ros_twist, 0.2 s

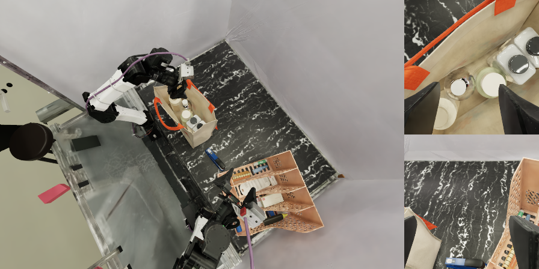R 201 -222 459, 96 28 -10, 25 -94 -24, 91. L 249 221 323, 65 -42 -63, -52 -86 3, 55. Camera 91 -147 1044, 14 21 -97, 83 -55 0

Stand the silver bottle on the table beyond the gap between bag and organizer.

right_twist: {linear: {x: 0.000, y: 0.000, z: 0.000}, angular: {x: 0.00, y: 0.00, z: 0.00}}
right_gripper: {position: 0.091}
left_twist: {linear: {x: 0.016, y: 0.028, z: -0.128}, angular: {x: 0.12, y: 0.09, z: 0.06}}
left_gripper: {position: 0.054}
